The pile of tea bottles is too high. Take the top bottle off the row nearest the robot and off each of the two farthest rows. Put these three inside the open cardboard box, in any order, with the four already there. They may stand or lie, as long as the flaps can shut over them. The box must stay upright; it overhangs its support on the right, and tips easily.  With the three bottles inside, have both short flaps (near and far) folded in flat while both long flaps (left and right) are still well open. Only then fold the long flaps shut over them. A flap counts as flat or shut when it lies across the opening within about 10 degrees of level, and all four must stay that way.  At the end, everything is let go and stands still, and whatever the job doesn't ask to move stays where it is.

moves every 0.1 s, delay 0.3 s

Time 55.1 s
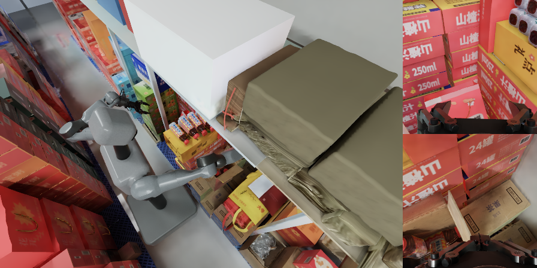C557 R568830426494591541599500515000e502726345 L390789498580557518522500402089e276760418

hold
hold
hold
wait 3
R500506500
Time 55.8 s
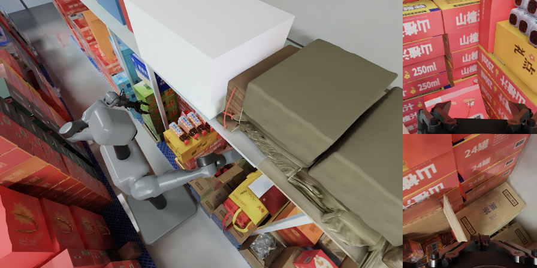C557 R567830426494591541599500515000e502727345 L390789498580557518522500402089e276760418

R500512500
R500517500
R499518500
R499517501
R499512501
R498512500
R498513500
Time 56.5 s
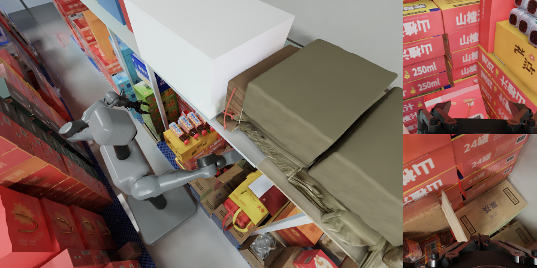C557 R567836425494591541599500515000e502730346 L390789498580557518522500402089e276760418

R495516498
R495517497
R491510495
R488503493
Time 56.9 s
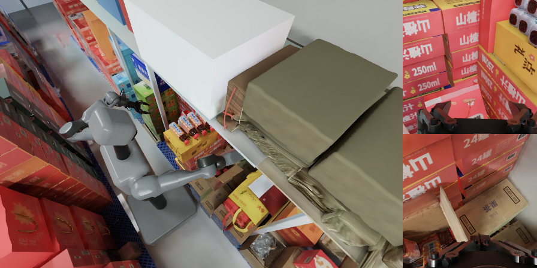C557 R567841425495591541599499515000e503732345 L390789498580557518522500402089e276760418

R487497492
R488497490
R490498491
R490500491
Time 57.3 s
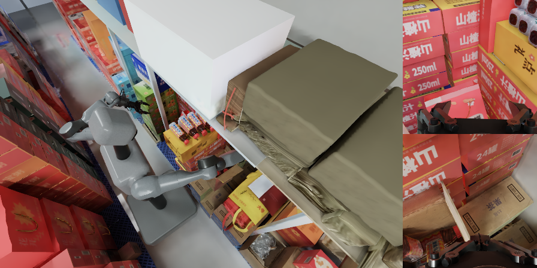C557 R563843423494591541599500515000e503729342 L390789498580557518522500402089e276760418

R490502491
R488504489
R488504489
R490503491
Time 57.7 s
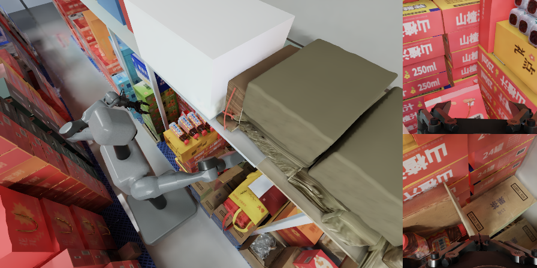C557 R559842421494591541599500515000e504724338 L390789498580557518522500402089e276760418

R491505492
R491508492
R490510491
R490510491
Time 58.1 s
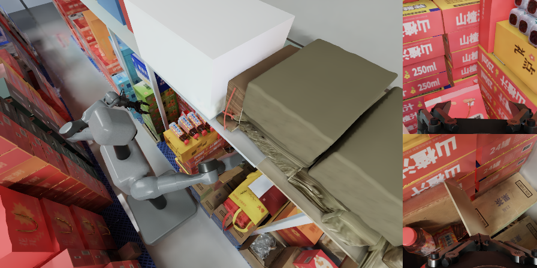C557 R554844417494591541599500515000e504722334 L390789498580557518522500402089e276760418

R492508493
R493510494
R494512494
R493515493
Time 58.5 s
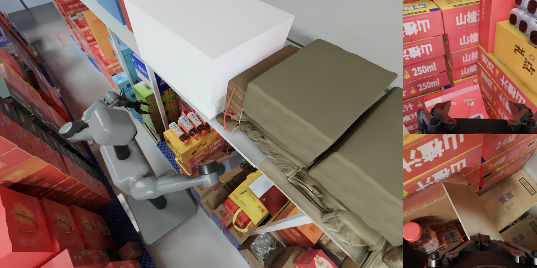C557 R551847415494591541599500515000e504721332 L390789498580557518522500402089e276760418

R492517493
R493514494
R495515495
R497516496
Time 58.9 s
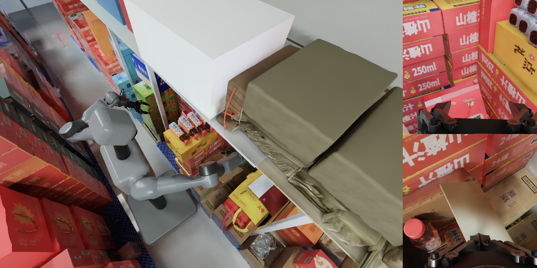C557 R549851413494591541599499515000e504722331 L390789498580557518522500402089e276760418

R498518496
R499515497
R500512499
R500510500
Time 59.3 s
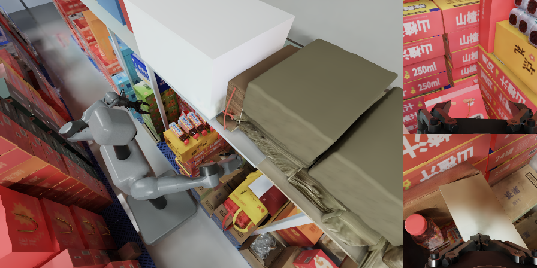C557 R547857412494591541599500515000e505724331 L390789498580557518522500402089e276760418

R494491490502497501500
R487472480505495502500
R492474478505497501500
R496485483504498501500
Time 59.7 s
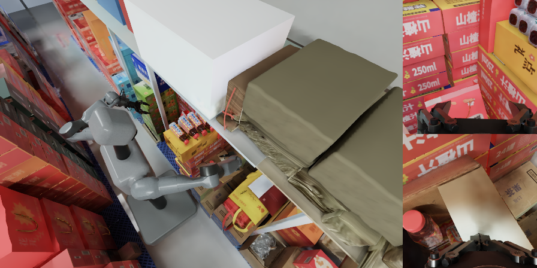C557 R545859411492591542599501517000e505725329 L390789498580557518522500402089e276760418

R493493486503498501500
R494494487502498500500
R494493488502498501500
R495493488502498501500
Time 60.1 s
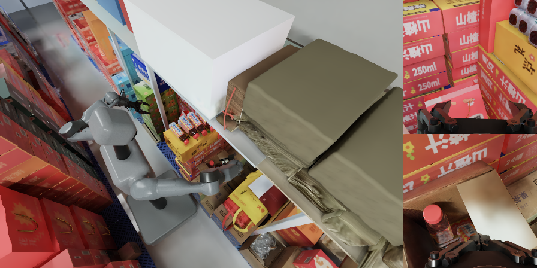C557 R542851404489588547598501521000e505720320 L390789498580557518522500402089e276760418

R496495489502498500500
R495497488502498500500
R493498487503498501500
R493499485503498501500
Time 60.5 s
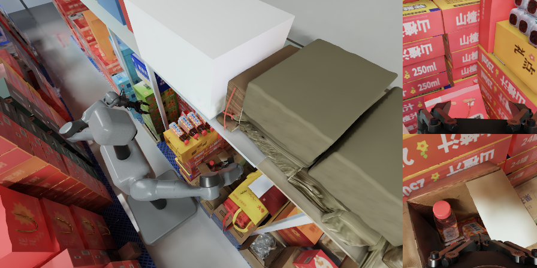C557 R539848400486586549597501524000e504718314 L390789498580557518522500402089e276760418

R493499484502498501500
R493499485502498501500
R494499486503498501500
R493499485503498501500
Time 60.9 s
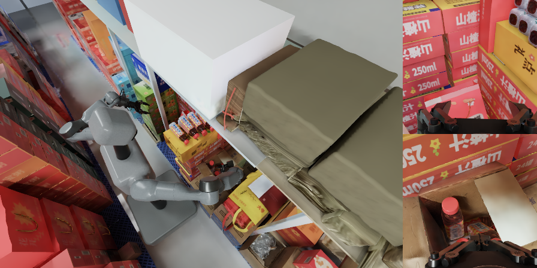C557 R536847395484584552596502527000e503718308 L390789498580557518522500402089e276760418

R494499486502498501500
R494499487502498501500
R494499487502498500500
R493500485502498501500
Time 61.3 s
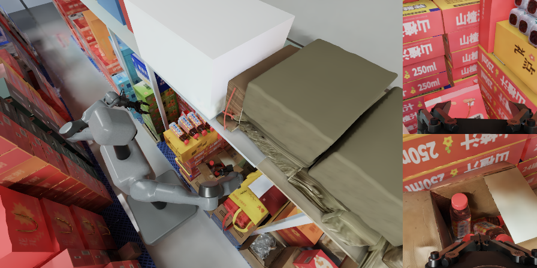C557 R533846390481581555595502531000e502718302 L390789498580557518522500402089e276760418

R493499486503498501500
R493500486503498501500
R492500485503498501500
R493500485502498501500
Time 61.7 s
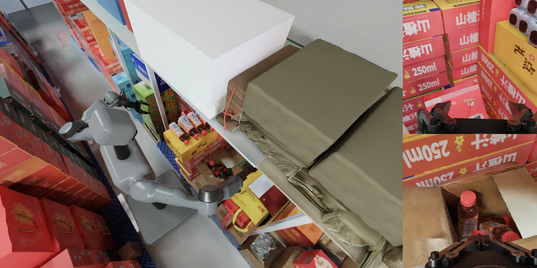C557 R531846385478579557594502533000e502718298 L390789498580557518522500402089e276760418

R493500486502498501500
R493499487503498500500
R493500486503498500500
R493501485502498501500
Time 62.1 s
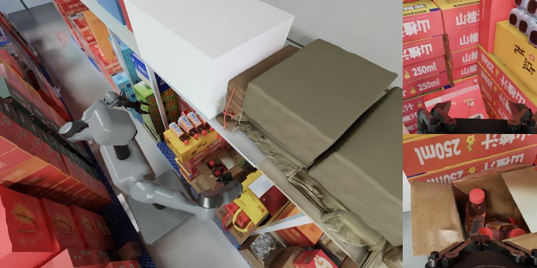C557 R528845380475577559593502536000e500719292 L390789498580557518522500402089e276760418

R492501486502498501500
R493501486502498501500
R492501486503498501500
R493501485503498501500
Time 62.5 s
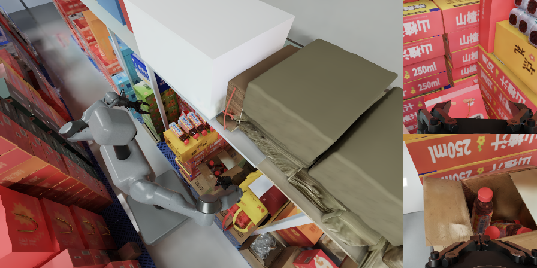C557 R525845375473574562592501539000e499720287 L390789498580557518522500402089e276760418

R495502488
R495505491501499500500
R494507491
R491510489501498501500
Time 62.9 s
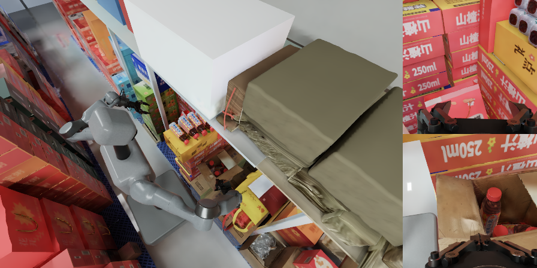C557 R522845370470571563591501542000e497721283 L390789498580557518522500402089e276760418

R490511488
R492512488501499501500
R493511489e497512489
R493514490e497512490
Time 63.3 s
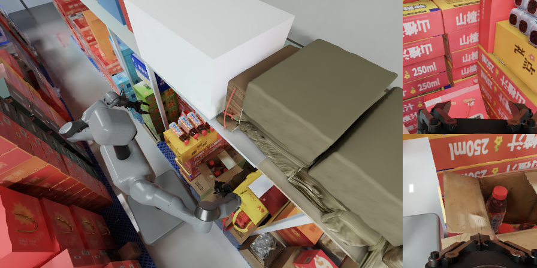C557 R519848367468570564590500544000e497723281 L390789498580557518522500402089e276760418

R494514494
R493515496
R493515495
R493515495
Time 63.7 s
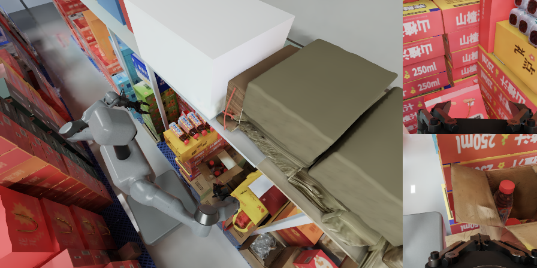C557 R517852364468569565590500544000e496727279 L390789498580557518522500402089e276760418

R494516495e500512497
R494514496e499513495
R494511501
R492509505
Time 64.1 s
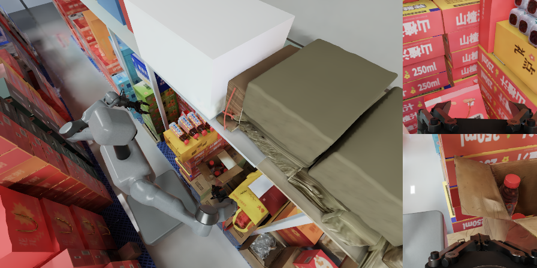C557 R514857363468569565590500545000e497729279 L390789498580557518522500402089e276760418

R489508509
R488508510
R491505506e500506500
R493501507e499505497
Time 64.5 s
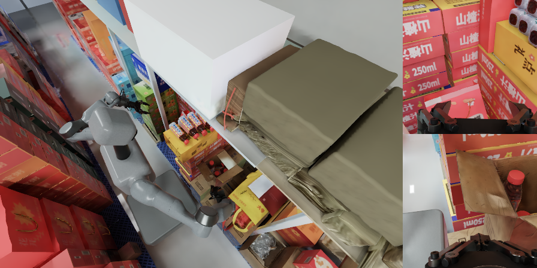C557 R512861365469569565590500543000e497732279 L390789498580557518522500402089e276760418

R495497510
R494495512
R495495511
R502483511
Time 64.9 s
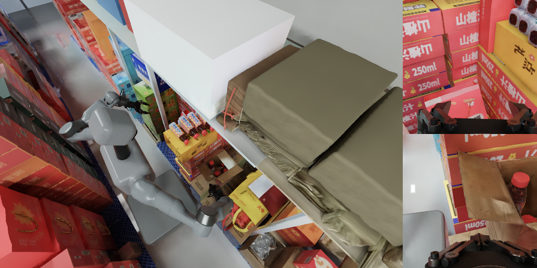C557 R509861368468569565590501544000e497733279 L390789498580557518522500402089e276760418

R509471509
R517467512
R520469514
R518479513
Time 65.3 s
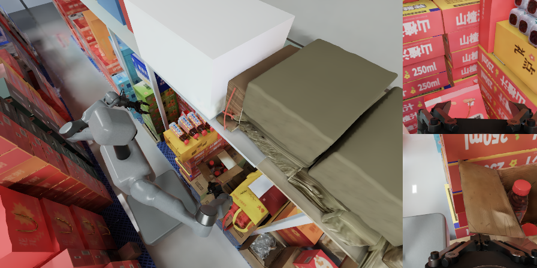C557 R509856372467570564590502544000e497731279 L390789498580557518522500402089e276760418

R516487511
R512493508
R512493508
R511494508
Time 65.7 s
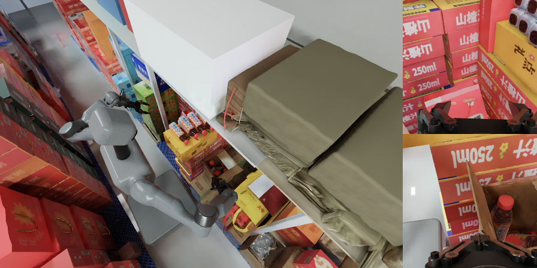C557 R515847376468569565590501544000e497727279 L390789498580557518522500402089e276760418

R511498509
R511501510
R510503511
R510503511
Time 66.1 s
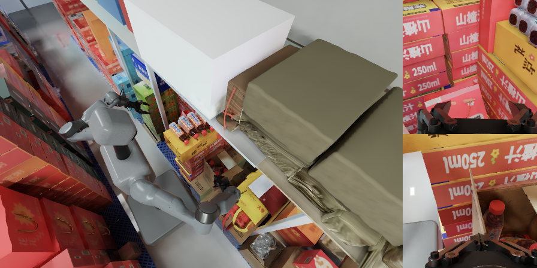C557 R520844380468569565590501544000e498727283 L390789498580557518522500402089e276760418

R509503510
R508505510
R507507510
R507508511
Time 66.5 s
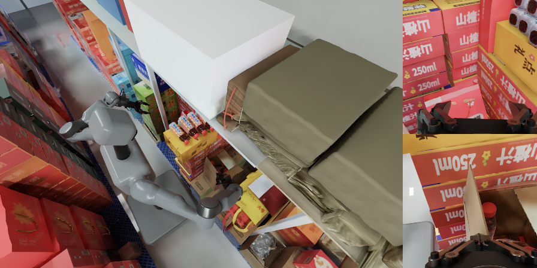C557 R524844384468569565590501544000e500728288 L390789498580557518522500402089e276760418

R507509511
R506508511
R505510510
R505512509
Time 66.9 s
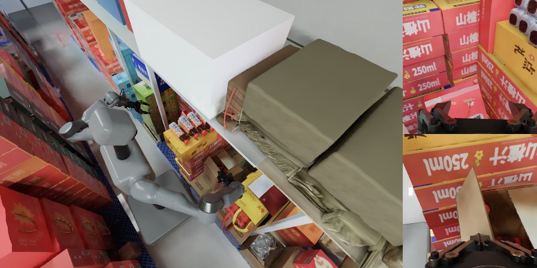C557 R527847388468569565590501544000e503730293 L390789498580557518522500402089e276760418

R504514508
R503514508
R503513508
R502513507
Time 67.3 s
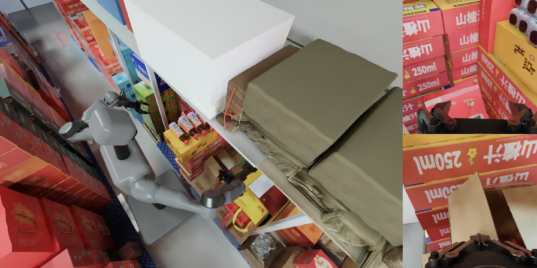C557 R529850392468569565590500544000e504732298 L390789498580557518522500402089e276760418

R501515506
R500516506
R499516505
R499513503
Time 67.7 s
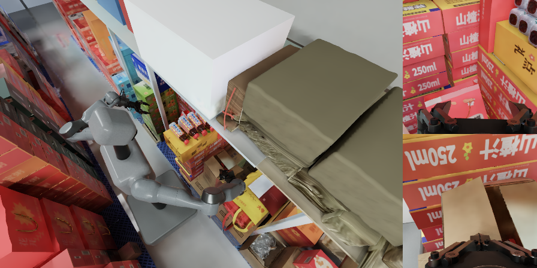C557 R530855395468569565590500544000e506736303 L390789498580557518522500402089e276760418

R499511501
R503491491501504500500
R506473482502509500500
R509462476503512500500
